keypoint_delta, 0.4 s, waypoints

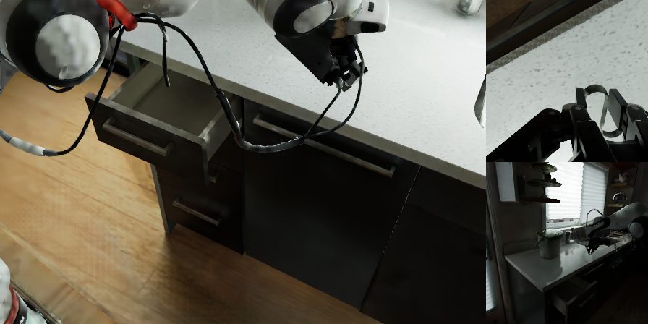R 203 725 798, 21 97 14, -53 -1 85, 24. Camera 783, 0 78 63, 100 0 0

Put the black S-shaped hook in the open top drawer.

R330490532477502527494502480
